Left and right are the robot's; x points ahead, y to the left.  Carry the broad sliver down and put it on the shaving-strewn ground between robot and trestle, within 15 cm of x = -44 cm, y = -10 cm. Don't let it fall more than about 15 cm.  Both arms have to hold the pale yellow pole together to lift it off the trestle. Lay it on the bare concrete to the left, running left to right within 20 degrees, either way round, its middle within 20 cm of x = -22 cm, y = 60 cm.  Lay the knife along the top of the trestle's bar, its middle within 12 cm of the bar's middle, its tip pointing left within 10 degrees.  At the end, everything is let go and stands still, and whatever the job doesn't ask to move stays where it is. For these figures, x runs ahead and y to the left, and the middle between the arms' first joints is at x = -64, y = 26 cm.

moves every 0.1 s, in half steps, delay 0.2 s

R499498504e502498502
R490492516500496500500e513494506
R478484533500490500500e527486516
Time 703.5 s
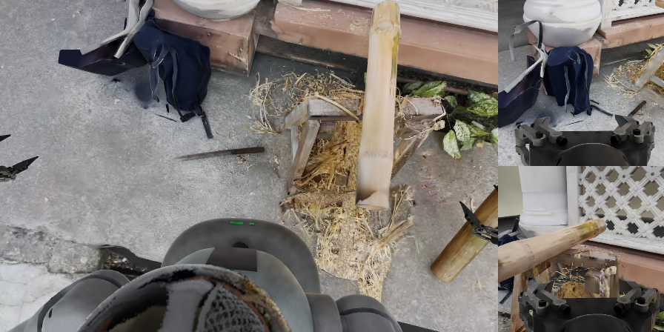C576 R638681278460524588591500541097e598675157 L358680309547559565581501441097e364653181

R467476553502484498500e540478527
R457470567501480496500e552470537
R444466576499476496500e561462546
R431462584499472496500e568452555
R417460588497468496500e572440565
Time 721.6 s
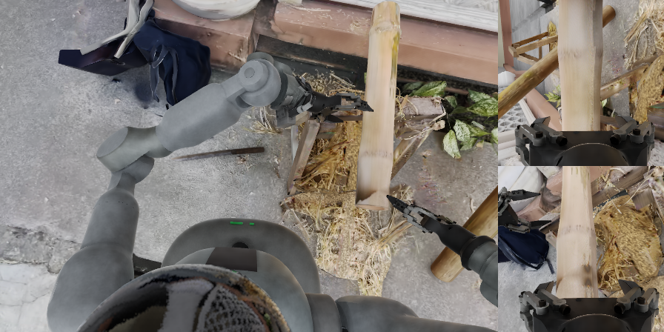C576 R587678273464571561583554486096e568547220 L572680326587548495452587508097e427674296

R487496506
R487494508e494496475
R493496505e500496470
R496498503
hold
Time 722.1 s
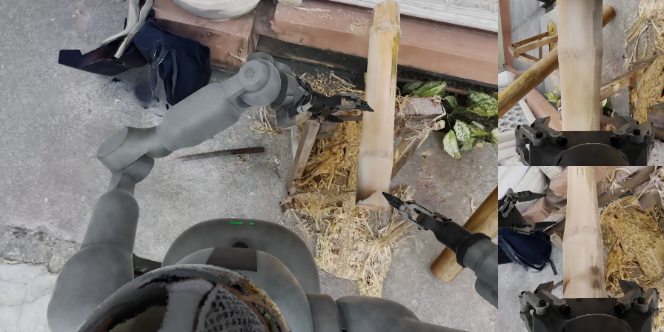C576 R585677274464570562583555486096e567547218 L572680326587548495452587508097e428674296

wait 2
R492520513500502500500 L524514499
R484538529 L546526498
R476542532 L552532495
R476538530e544516508 L544530500e527486508
R478536529e544516508 L542528500e524480513
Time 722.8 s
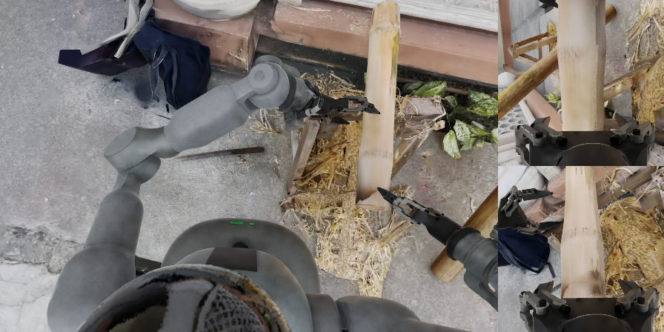C576 R584681278465570562583554485096e570548218 L578683325587548495452587509097e432674296

R476534532 L541528502
R478532527 L538526501
R479530525 L536522501
R488518516500500502460 L521514503500500500460e513486506
R495506505500500502460 L506508503500500500460e499486508
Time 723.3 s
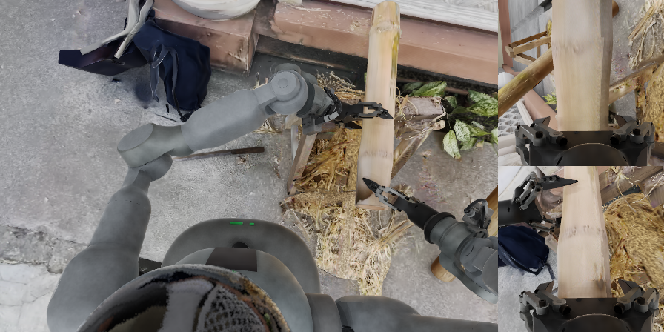C576 R579690285465570562583554485096e579551222 L589689325587548495452587509097e439672297

R500502500500500500460 L497502508500500500460
R502500500500500500460 L499500506500500500460
R502500500500500500460 L499500506500498500460
R502500500500500500460 L497500506500498500460
R500486500 L499486506
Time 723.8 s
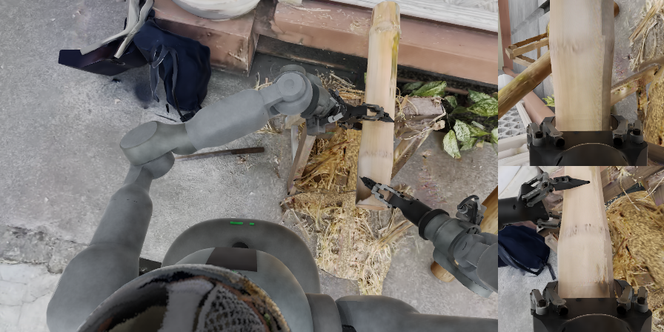C576 R578691287464570562582555485077e581552223 L591690324587548494452587509076e441670298

R500472500 L499470504
R502448500 L499446506
R502434502e439470442 L501428506e497456521
R502456502e463482453 L501448506e494464517
R500484502 L499476506
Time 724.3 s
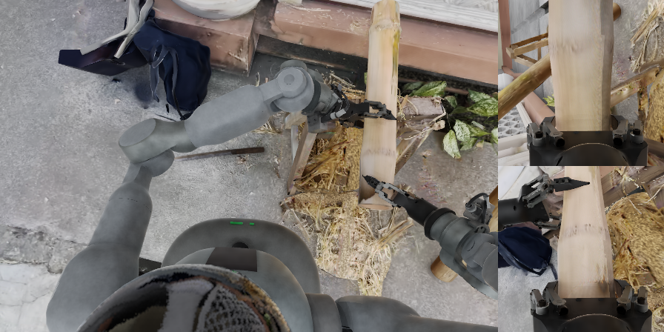C576 R578685286464570562582556485077e576550220 L590685324587549494451587507076e441668299

L500494502
L500492502
L500492502
L500492502
L500494502
L500494502
L500494502
L500496502
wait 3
R483504506506492499490 L471496512506492499490
R465510513510484501490 L443494522510482501490
R469510510506486501490 L450498517508486501490
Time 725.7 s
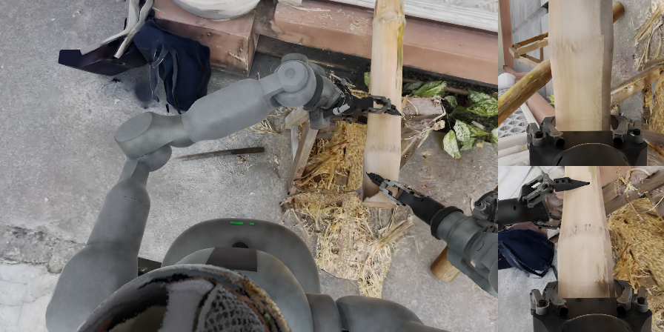C576 R577681287464569563583555488077e573548215 L589680325587548497452587509077e438664301

R469512510506486501490 L452500515508486501490
R464512517510482501490 L441496522510482499490
R457514522510480503490 L431498524510480501490
R457514524510480503490 L431496524510480501490e435504485
R457514526510480503490 L431496524512480498490
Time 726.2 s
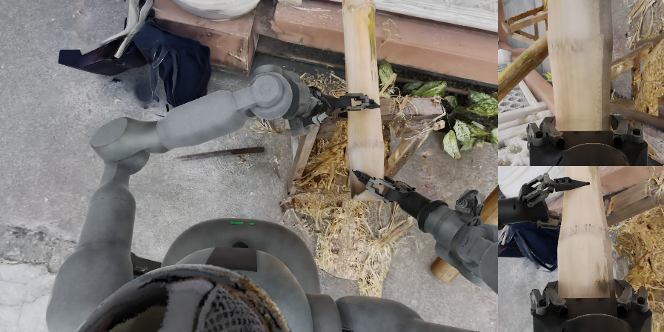C576 R569683291455564562584555504077e580551217 L575679330587548513450586509076e425666299

R457516524510480503490 L433496524512480498490
R459518522512480500490 L432496520514480496490
R459518522514478498490 L430496516516478496490
R460518520512480498490 L431498514513478494490
R460520520513478494490 L431498510515478492490e445532455
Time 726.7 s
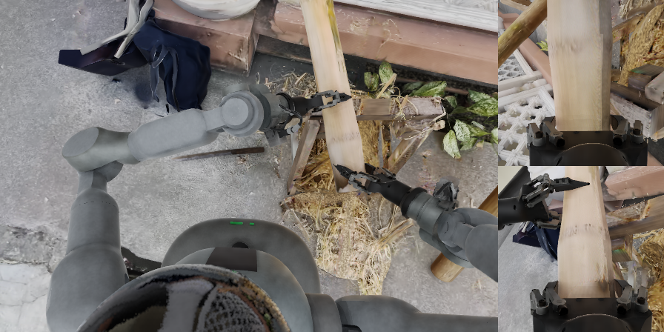C576 R558687298443557560581551528077e590558224 L556678337582544536450586510077e408669293

R462522519517476492490 L428498508517476490490e444538447
R470516516513482494490 L442496504513480490490
R470516514515482492490 L441498500514480488490
R468520517518478487490e525526519 L433496497520478485490
R475518508511482490490e529524502 L451502493512484488490
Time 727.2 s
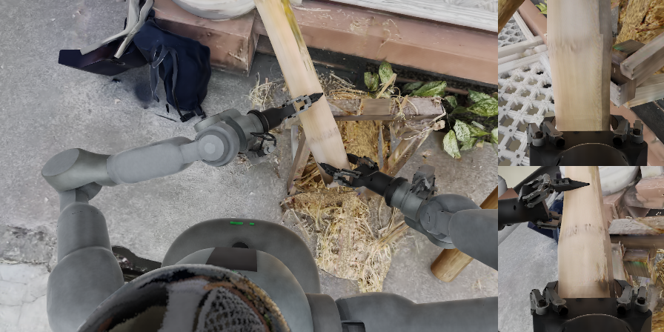C576 R550691303437554556578541547077e596564232 L541677339577532555454588512077e396674283

R475516506507484493490 L452508491509484489490
R468520504507482489490 L440514488508480487490
R466524501505482489490e512518516 L437518485506480487490e469542424
R467526497501482490490e517520508 L443526482503484490490e475546419
R465528493497484492490 L443534482496484488490
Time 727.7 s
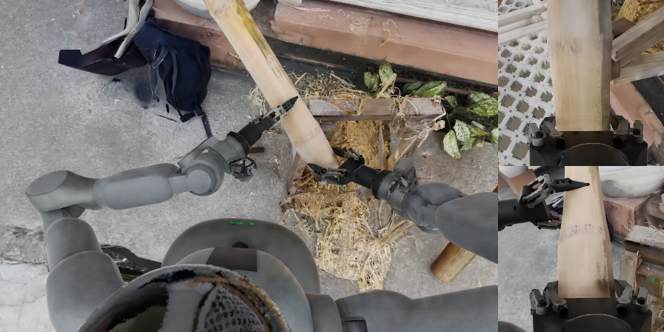C576 R543695305434555551572527564077e598568237 L526680337569518570461591515077e385679270

R464528491495486493490 L443536482495484491490
R466530487489488493490 L447540479491486493490e481528422
R467534482487488494490e494512531 L450546477489488493490e486534413
R469534482487490494490e494512531 L453548478487488492490
R468532484485490496490 L453546478487488492490
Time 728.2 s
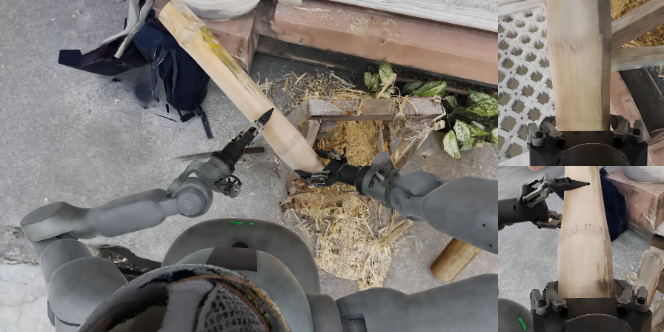C576 R533703301432563538564526572077e598571244 L511691332560517578467594504077e379687250

R467534482485490496490 L453548478487488492490e485512423
R468534484485490494490 L455548478487490494490e490516415
R468534484485490494490 L453546480487490494490
R466534487485490494490 L453546480487490494490
R466534487485490494490 L453548478487488494490e494502426
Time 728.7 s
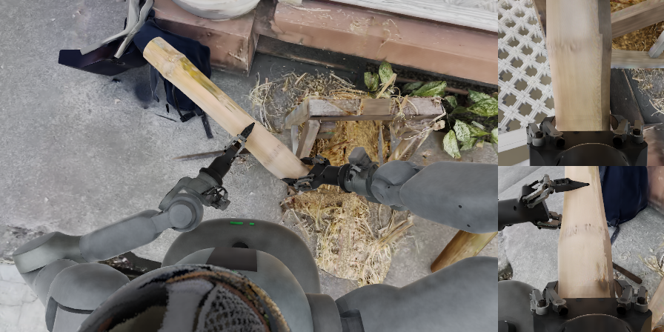C576 R526711298433570525559531574077e594573252 L500703327554523581472596491077e375689233

R466534487485490494490 L453548480487488494490e500506415
R466534489485490494490 L453550480485488492490
R466534491485490494490 L453548482485490492490
R464536491485490494490 L451548483487490494490e500494429
R462536491485490494490 L451548483487488494490e509498420
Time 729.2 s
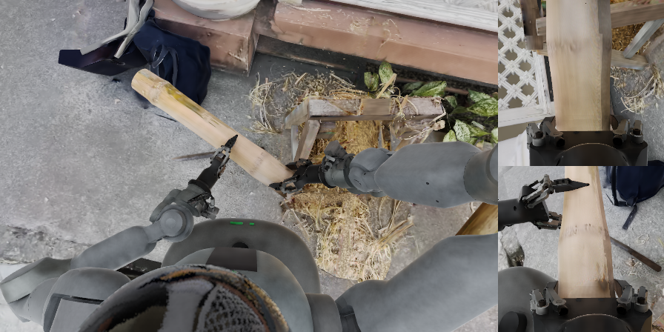C576 R517719294435575510555538575077e587577264 L488717322548532582479595476077e373688217

R464536491485490494490 L451548481487488494490
R463536493485490494490 L451548483487488494490
R463538493485490494490 L451550483487490494490e506490443
R463536495485490494490e481542537 L451548485487490494490e513494438
R461536495485490494490e489546536 L451548483487488494490
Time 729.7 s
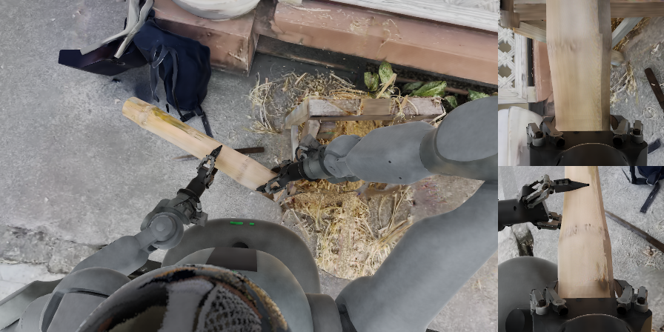C576 R507727292438579494550545574077e577583275 L477730317543540581486592462077e372684204

R459536498485490494490 L449548485487488494490
R461536497485490494490 L451550485487488494490
R459538498485490494490e485556534 L449548485487488496490e509490460
R459540496485490494490e495566533 L449550483487490494490e511492460
R458538500485492496490 L449550485487488494490
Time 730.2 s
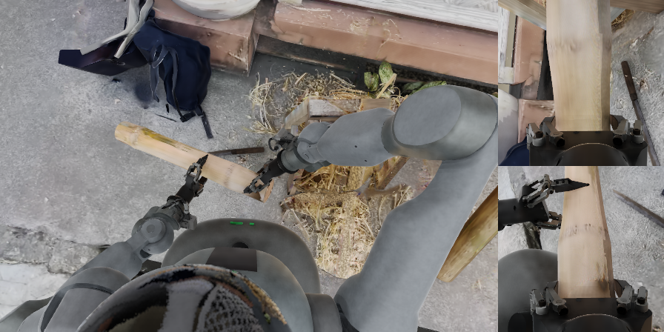C576 R496737291445580476545552572077e569595285 L464745312537549579495586449077e373681193

R458538502485492494490 L450550487487488494490
R458540500485492494490e476568528 L449552485487488494490
R458540500485490494490e483576525 L449550485487488496490
R464544501487494496490 L458554488489490495490
R472546504492496497490 L469552492494494497490
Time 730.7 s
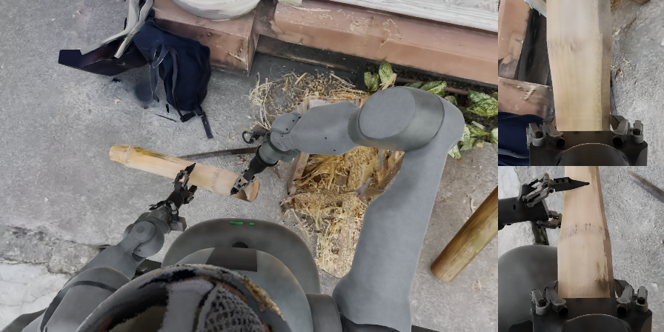C576 R486747290452579462542559569077e563610292 L452759307533557575505579439077e374679187

R482544501494496497490 L477546493495494497490
R486534502494498497490e495550507 L481536495495496497490
R494528499e508546503 L489530495
R498526500 L494524499
R502522502 L498520500
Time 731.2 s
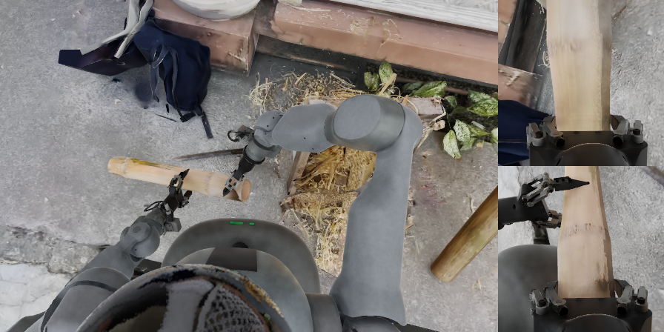C576 R480756291455578456541561567077e558623296 L446770306532560574508576435077e376680186

R504520499 L500518498
R504516499 L500514498
R504514499e514524498 L500512498
R504512499e514524498 L500512498
R504512499 L502510498
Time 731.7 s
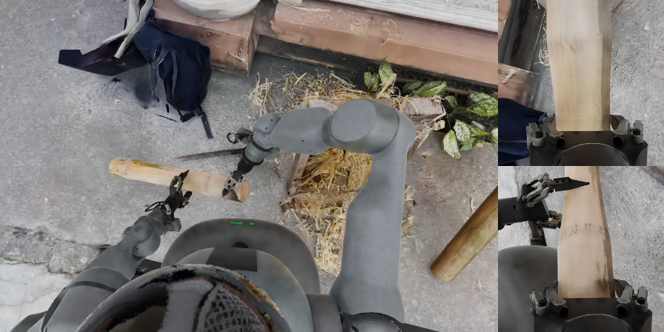C576 R480761291455578457541561568077e559628296 L446774306532560574508576435077e377682187

R504512499 L499510496500498500490
R504510497 L499508496
R504506499 L502504498
R504502501
R504502499
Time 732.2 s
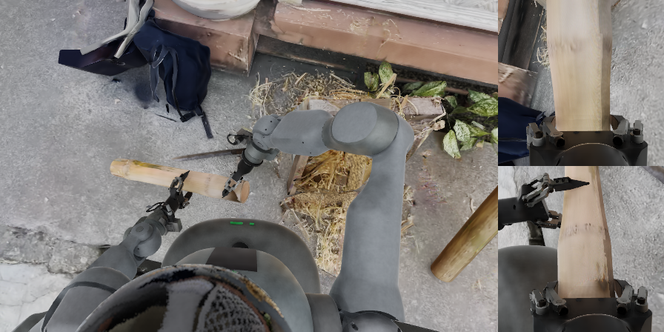C576 R480763291455578457541561567077e560631296 L445776306531560574508576435077e378683187

R504502499
R504502499
R504500499
R504500499
R504500499
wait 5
R504502499500498500521
R504502499500498500521
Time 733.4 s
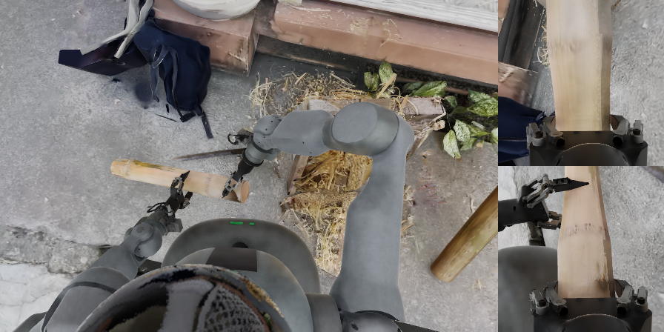C576 R480763291454577456541562567077e560631296 L446776306531560574509576435077e378683187

R500502502500500500518
R490496501500500502506 L504498497
R492498501 L504500497
R494498501 L504500499
R494498501 L504500499
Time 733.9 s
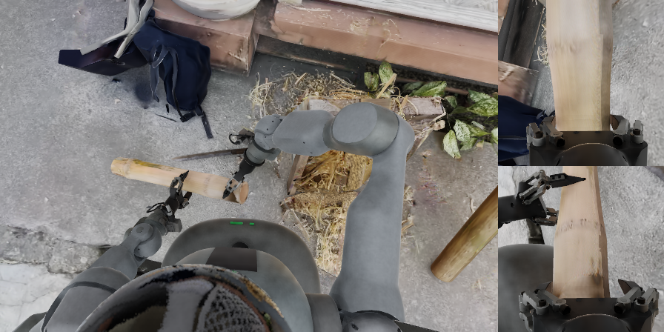C576 R481763291455578456542562566096e560630296 L445776306530560574509576436077e378683186

R512480498 L504500499
R530462498
R547448502 L508514499495502505490
R552446497 L510528499489502510490
R548452495 L510528497489502512490
